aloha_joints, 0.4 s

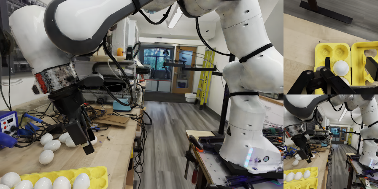R joints 12 28 8 -98 -2 105 3, 526 196 154, -37 -9 -93, -30 95 2, 64. Camera 376 574 382, 4 -98 -20, -100 -5 5
[0.216, 0.483, 0.145, -1.714, -0.028, 1.827, 0.056, 0.72]

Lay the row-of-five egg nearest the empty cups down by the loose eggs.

[0.250, 0.671, 0.138, -1.499, -0.057, 1.745, 0.078, 0.73]
